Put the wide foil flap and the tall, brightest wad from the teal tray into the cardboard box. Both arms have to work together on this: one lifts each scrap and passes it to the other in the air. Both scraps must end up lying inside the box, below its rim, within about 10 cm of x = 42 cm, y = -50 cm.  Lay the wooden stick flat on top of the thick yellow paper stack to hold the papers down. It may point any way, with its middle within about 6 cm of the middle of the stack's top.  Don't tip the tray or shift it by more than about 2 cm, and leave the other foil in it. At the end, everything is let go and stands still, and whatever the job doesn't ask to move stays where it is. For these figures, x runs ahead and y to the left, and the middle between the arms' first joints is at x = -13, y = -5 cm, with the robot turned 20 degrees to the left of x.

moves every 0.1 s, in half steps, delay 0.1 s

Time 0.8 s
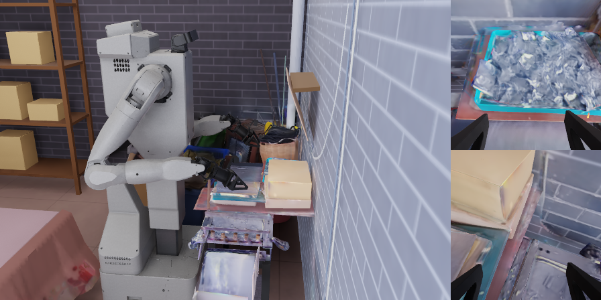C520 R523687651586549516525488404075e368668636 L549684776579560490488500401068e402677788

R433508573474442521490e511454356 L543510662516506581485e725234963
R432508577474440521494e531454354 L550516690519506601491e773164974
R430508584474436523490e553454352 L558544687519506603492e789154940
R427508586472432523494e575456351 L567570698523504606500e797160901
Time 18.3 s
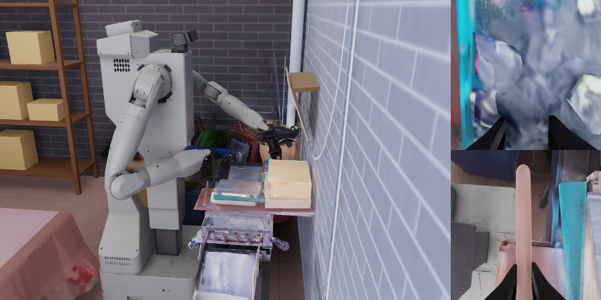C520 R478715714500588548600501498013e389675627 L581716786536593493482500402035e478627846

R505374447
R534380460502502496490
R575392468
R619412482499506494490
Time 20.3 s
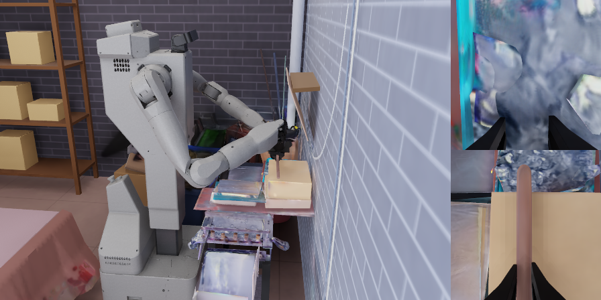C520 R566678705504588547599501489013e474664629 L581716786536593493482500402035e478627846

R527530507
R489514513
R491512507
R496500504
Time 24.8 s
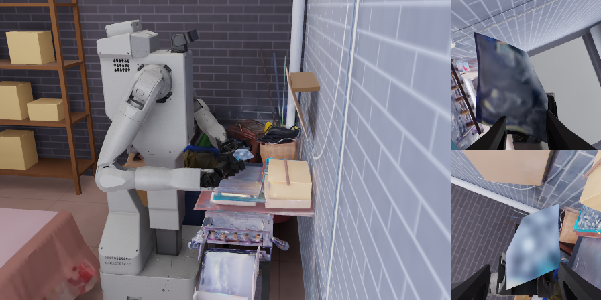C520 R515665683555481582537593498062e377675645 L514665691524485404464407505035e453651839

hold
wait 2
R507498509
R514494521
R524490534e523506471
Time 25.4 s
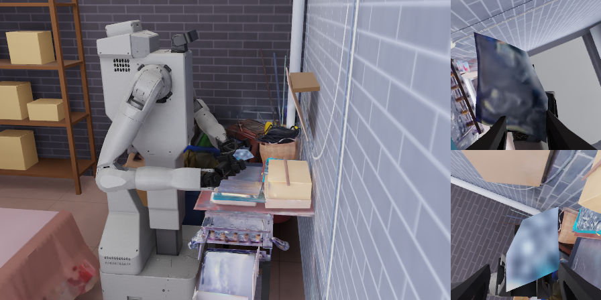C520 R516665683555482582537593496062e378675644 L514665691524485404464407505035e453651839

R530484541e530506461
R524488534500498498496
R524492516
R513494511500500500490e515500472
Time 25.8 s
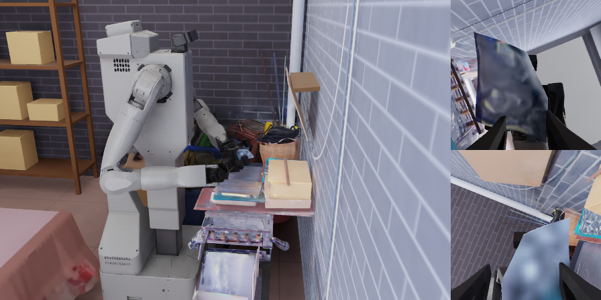C520 R521662690555481582538593496060e383676640 L514665691524485404464407505035e453651839

R505500508500500500490e507498471
R500504498498498500490
R503504492498500500490
R500504500500500502490
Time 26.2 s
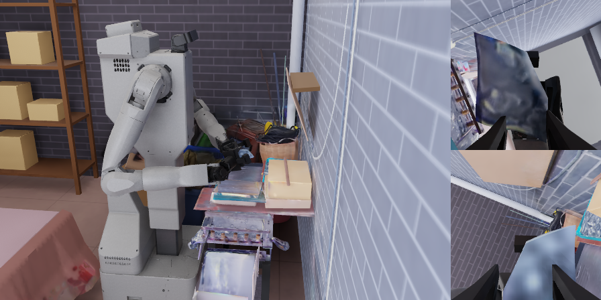C520 R522661691555481582538592496044e384676637 L514665691524485404464407505035e453651839

R500504502502500502490
R498500502502500500490
R498500502500500500490
R498500502500500500495
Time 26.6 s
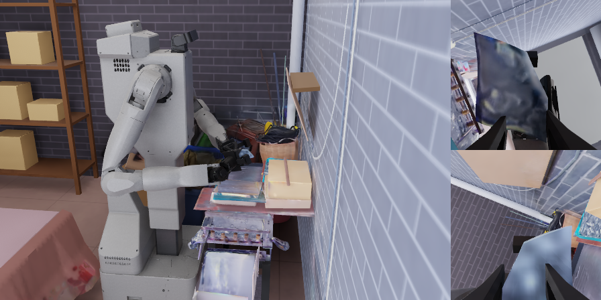C520 R522662691555482582537593496036e384676637 L514665691524485404464407505035e453651839

R500500502500500500495
R500500502500500500495
R500500502500500500505
R498500502
hold
L500500500500500500521
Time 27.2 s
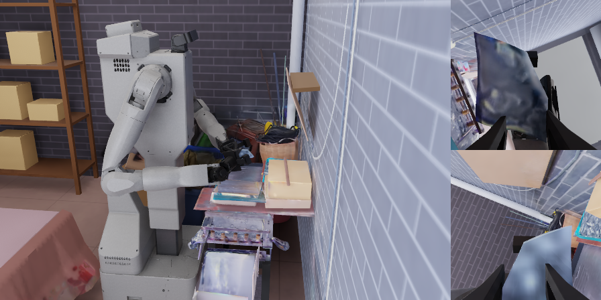C520 R522662691555482582537593496036e384676637 L514665691524485404463407505035e453650839

L500500500500500500521
L500500500500500500515
R502500496
hold
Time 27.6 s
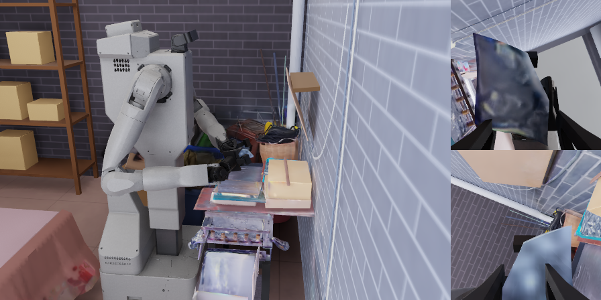C520 R522662692555481582537593496036e384676637 L514665691524485404463407505054e453650839

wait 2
R492504483 L496502517
R481508470 L491504531
R470514439494500503500e470464409 L491512565504498500500
R457524418488502505500e457446380 L491520591510496501500
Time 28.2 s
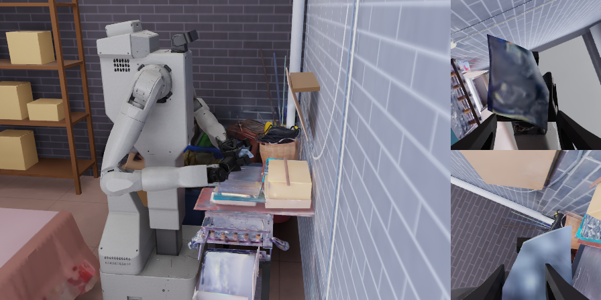C520 R521661688555480581538592497036e383675634 L514666695524486404463407504055e453647842

R462530381473504509500e456428352 L521528604529490505500
R467534353459506514500e456414346 L551532605545484505500
R473534340448508518500e462402345 L572526597551482505500e499418552
R477534334442508520500e466392347 L580516588551484503500e504434538
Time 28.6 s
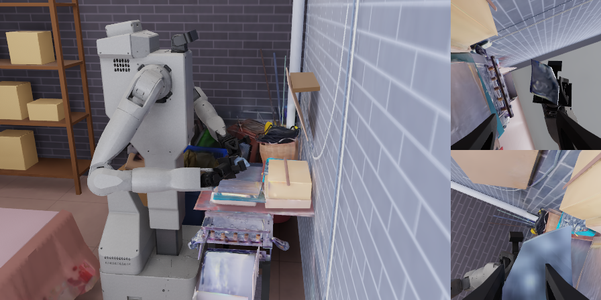C520 R517666670559494581533593482036e377665615 L519673714532509406468407481055e450633853

R478534327440508522500e471382352 L575520581551484505500
R477536321438510523500e475374360 L564524576551484509500
R477536317436510523500e479372374 L572520577551484507500
R477538319436508525500e484378389 L581512578551484503500
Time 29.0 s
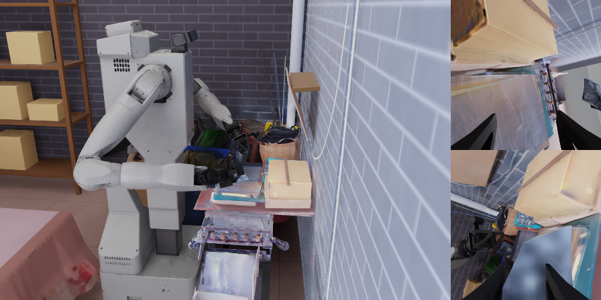C520 R515671643563524574522586453036e373650595 L534679731541544420477420444055e452623859

R476538326438508525500e489392411 L585510580551482503496
R479536339442508522500e493412434 L578516576551482505500
R479540357450508521500 L580518576551484505500e528524481
R479538372456508521500 L582516574549484505500e533538472
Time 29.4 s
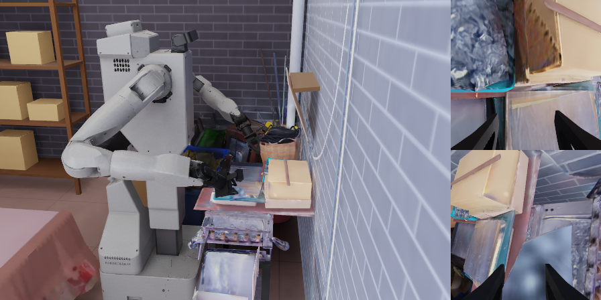C520 R512676610562559552507561421036e371632579 L549684747546572448487447416051e457620858

R480538367458508518500 L579516568547484505500
R484540365457508516500 L573522567549484505500
R485554371461506516500 L583528566547484503500
R485564375467506513500 L591536561545484503500
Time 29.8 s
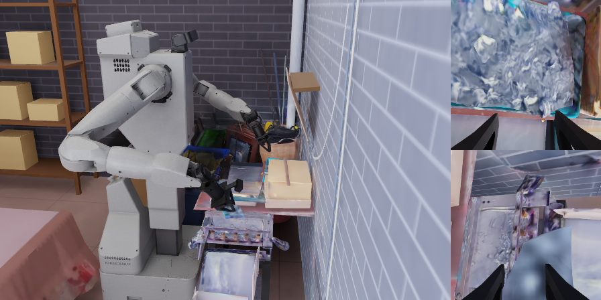C520 R510683583557577527496536407036e371625575 L564689764547586483500481402051e465628852

R486582383475506511500e521500488 L576556538528490503500
R489592393481504508500e525512493 L564568513512496501500
R492604408490504505500 L540556502
R499604414494504501500 L520546498e520508482
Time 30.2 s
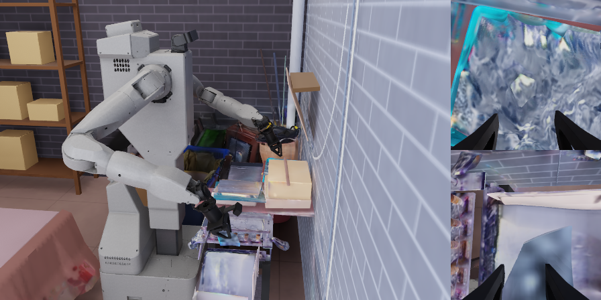C520 R505702562551585513491520402036e376623571 L579699772547588502506499400051e474635843

R500594426 L510522497e516494494
R505576433e540528498 L508500501
R509550451e530530503 L512486503
R512530465 L508492503
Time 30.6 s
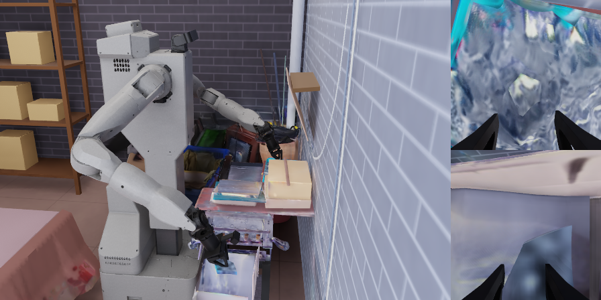C520 R504721549550586510490517402036e382626570 L579705772545589503506501400051e475636841

R508512485
R504506496 Le506490503
Le506490503
L502496502
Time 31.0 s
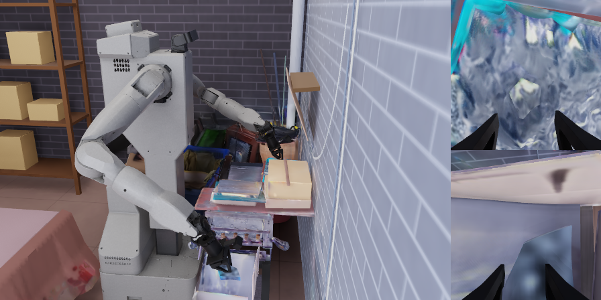C520 R506723546552585510490518402036e385628570 L580705772546589503506500400051e476635842

L502496500
hold
hold
hold
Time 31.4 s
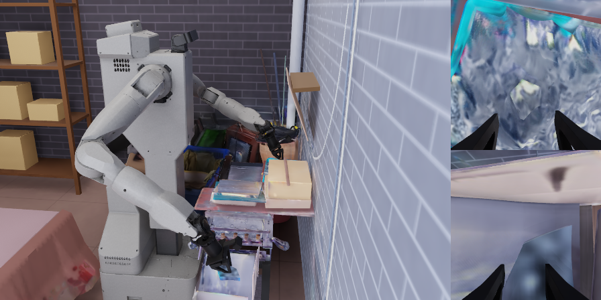C520 R506723546552585510490517402036e385628570 L580704772546589503506500400051e476635842

hold
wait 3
R500516502 L506514501500498502500
R500536502 L510530501500496502500
R500554502 L518544500500496500500
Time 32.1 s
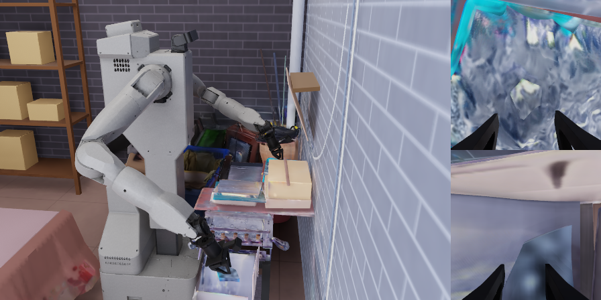C520 R505726546551586510490517402036e385629570 L581705773546589503507500400051e477635841

R506556499 L522556496500496500500
R510546497 L520548496
R510538497 L516538494
R510518497500500498521 L510518495500500500495
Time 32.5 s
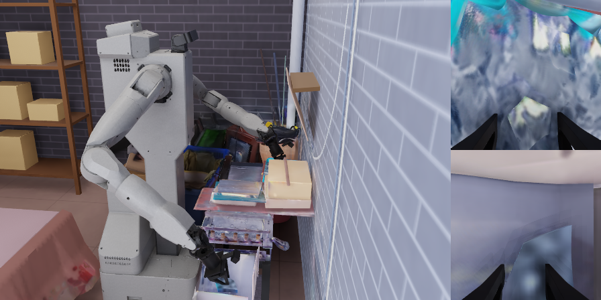C520 R504737547550586510490517402036e388634572 L584714773545589505509500400051e478639837

R510502497500500498521 L504506496500500500495
R506496499500500498514 L502500498500500500490
R502498500 L502500498500500500490
R504496498 L502500498500500498490
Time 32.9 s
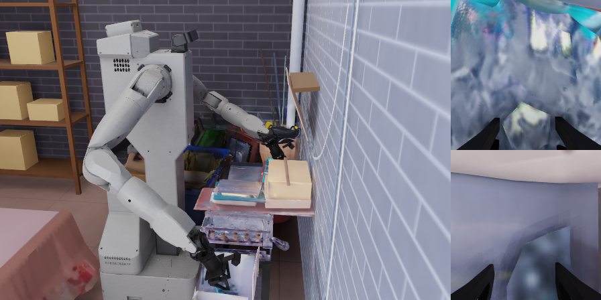C520 R505739547551585510490518402055e390636573 L585716773545589504509500400041e479640836

L502500498500500498490e506494501
L500500498500500500490e504492504
L500498500500502500490
L500498500500500500495
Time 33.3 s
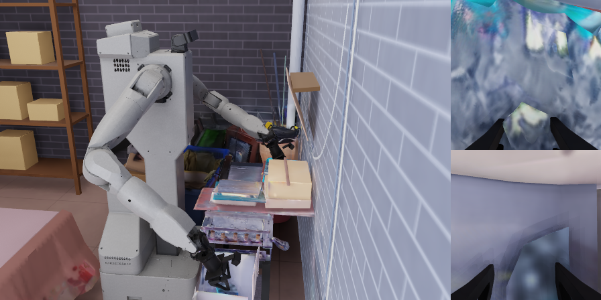C520 R505739546551585510490517402055e390636573 L585716772546589505509500400035e480639836

L500500502500500500495
L500500502500500500495
L500500502500500500505
hold
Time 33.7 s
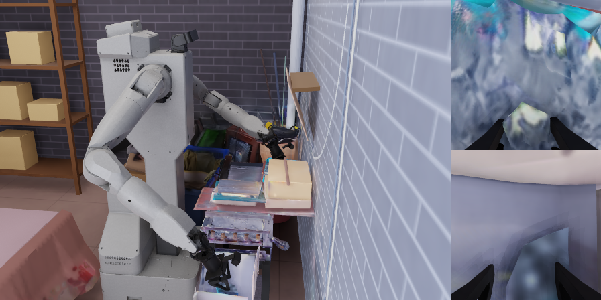C520 R505739546551585510490517402055e390636573 L585716772546589504509500400035e480639836

hold
hold
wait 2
R500484500 L496484498
R500466500 L494468501
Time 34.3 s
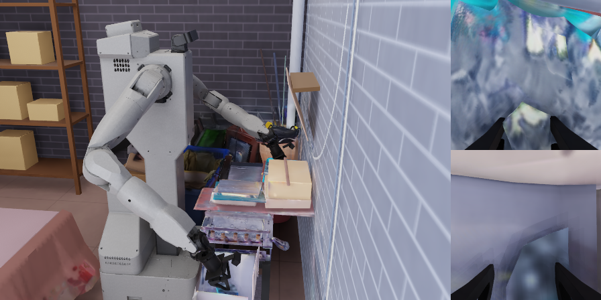C520 R505739546551585510490517402055e390636573 L585715772546589504509500400035e480639836

R498434500 L490438505
R492414499 L488410499498500498500
R486396520502494500500 L469392477486506497500
R484388542503488494500 L452390463474510499500
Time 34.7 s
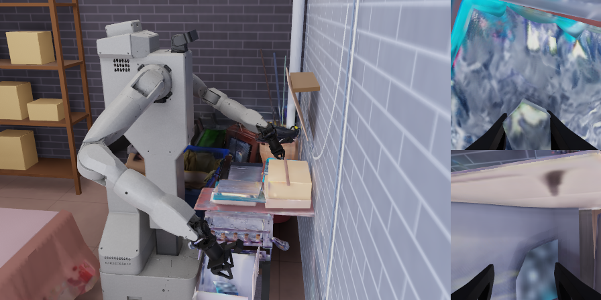C520 R508722545554584509490517402055e385630571 L582704771546589502509497400035e478634841

R483396586507480485505e422488528 L430422443462514500500
R478402621510474477505e409514554 L421452432454518499500
R475416643513472470506e407530570 L410480425452518501500
R471438644513472470500 L408486425452518503500
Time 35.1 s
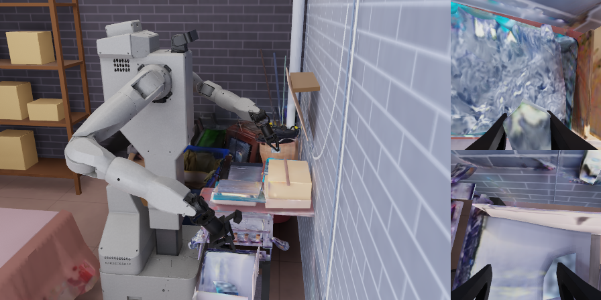C520 R509700558562576519506520402060e375626573 L571687758546584471498468405035e471626850

R475442631511474471505 L414480423450518503500
R485436622509474471500e447538568 L417472422450518501500
R495430623507472469505e458556575 L418474424452518501500
R502428631510472465500e464566582 L416476424452518501500
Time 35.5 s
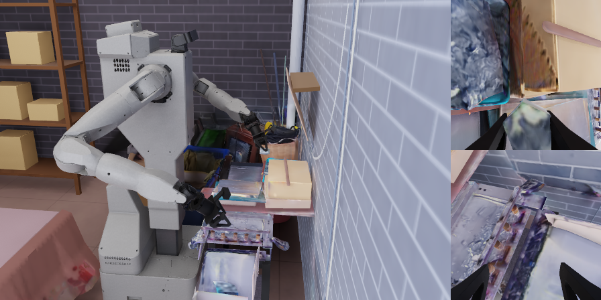C520 R504689583569562536529522407065e363630584 L554681741538567437487436424035e463623855

R499434645514470462505 L416480422450518501500
R500448637510472465500 L417478420450518501500e465538490
R504462632508472465500e495556565 L417480420452518503500e466552481
R506466636508470465500e505568570 L410476409446518504500
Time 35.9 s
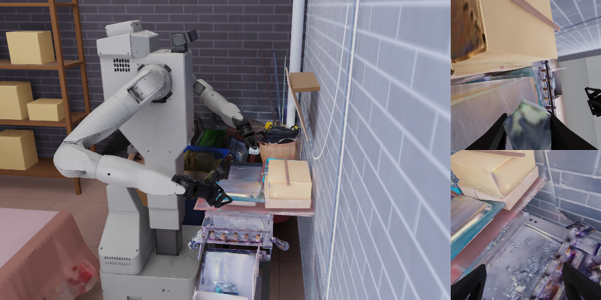C520 R503678610572542555552519417070e358640596 L539675726529541413479414453035e457626855

R513470641512472461505e515572571 L408476407446518504500
R511476648514470462505 L410480413450518501500
R512480633510472465505 L430478425456516501500
R513480629508470465500 L441480434462514502500
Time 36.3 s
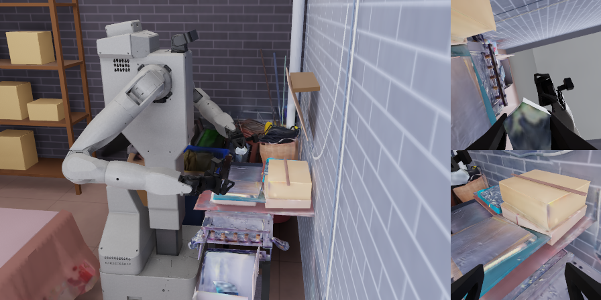C520 R504674638567519572572510431075e361651607 L521668709516506401476403490035e453638850

R516478633508470463500e550558537 L461490454474508501500e482554462
R516480631508470463500e555560543 L472494467482506500500e483542470
R515482629510472465500 L484498484490502501500
R515484629510472465500 L493504495
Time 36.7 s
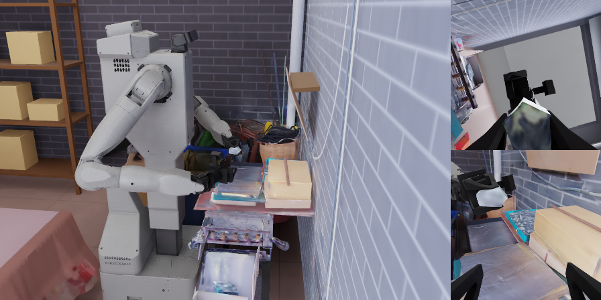C520 R506671666551500586586493449076e370661613 L514665700511488401476403509035e450647843

R516484611509476469505
R516486597507480473505
R513488567506486479500
R509492547505490485500
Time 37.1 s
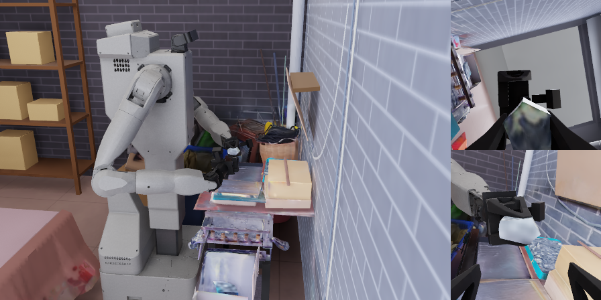C520 R507668687535486593590478463080e381670619 L513665700510487401477403510035e450648843

R506496519501496494500
R503500508
hold
hold
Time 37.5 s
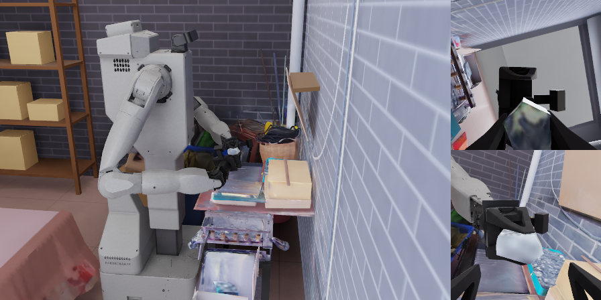C520 R509667692531483593590473465080e385672622 L513666700510487401477403510035e450648843

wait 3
R501502512
R505500526
R509498543502500500496
R514496555
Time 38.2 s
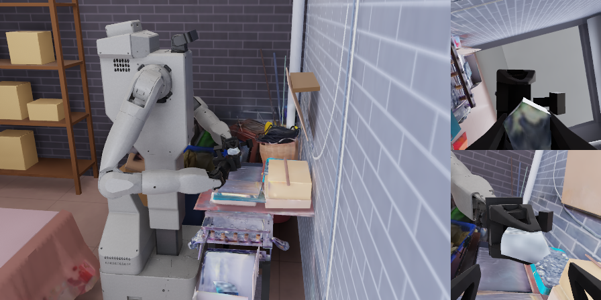C520 R508668695531484594590474466080e385673623 L513666700510487401477403510035e450648843

R515492547502500500495
R515492533
R512496515500500500495
R505498506500500500490
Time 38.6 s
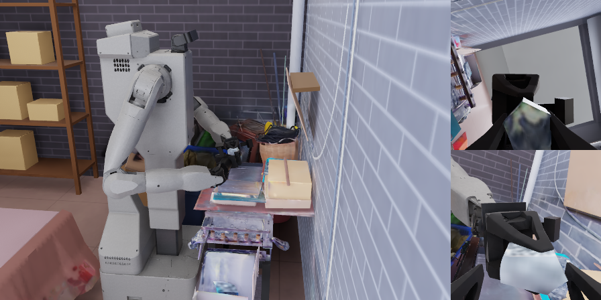C520 R510667703531483594590474466074e387675629 L513666700510487401477403510035e450648843

R502500500500500500490
R502500500500500500490
R500500500500500500490
R498500500500500500490
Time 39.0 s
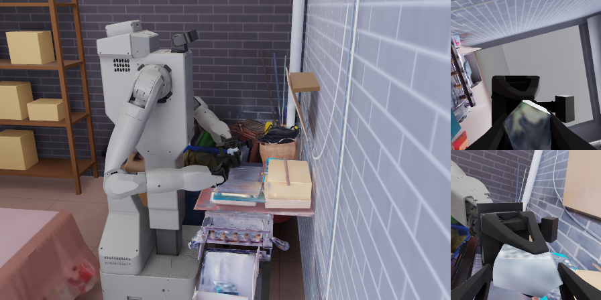C520 R511667703531483593590474465060e388676629 L513666700510488401477403510035e450648843

R496502502500498500490
R498500502500498500490
R498500502500498500490
R496500502500500500495
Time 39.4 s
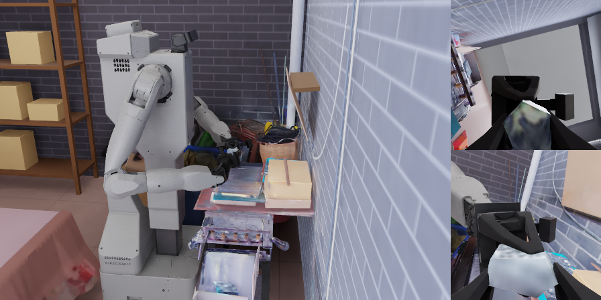C520 R512667703531483593590474465052e388676629 L512666700510488401477403510035e449648843

R498500502500500500495
R498500502500500500495
R500500500500500500505
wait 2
L502498500500500500521
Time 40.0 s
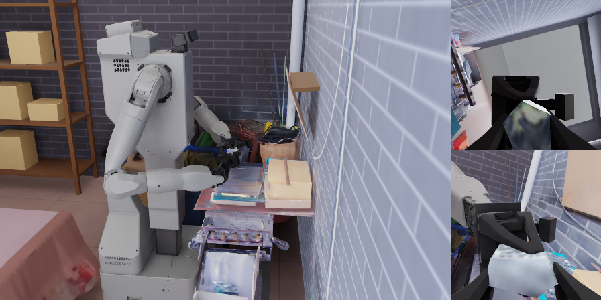C520 R512667703531483593590474465052e388676629 L512666700510487401477403510035e449648843

L502498500500500500521
L500498500500502500514
R506498495
R506498495
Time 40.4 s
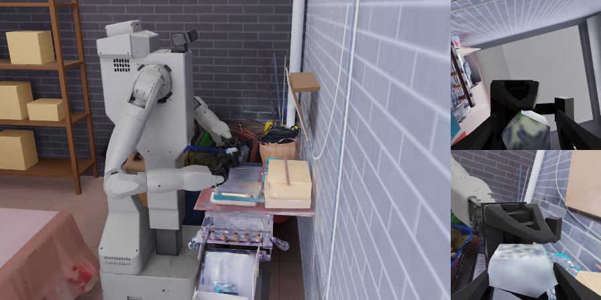C520 R511667704530483594591474466052e388676629 L513665700510487401476403510054e450648843

R504498498
hold
R496502484 L497504514
R491506469 L495506531
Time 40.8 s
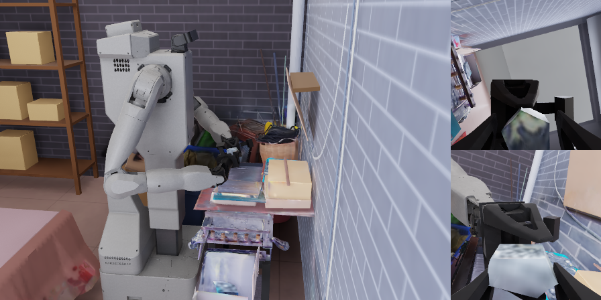C520 R511667703531483594590474466052e388675628 L513665700510487401476403510054e449647843

R481512438496500502500 L492510561
R473520416490500505500 L491516585
R472524390481502510500 L488520594
R473522376471502515500 L488520594
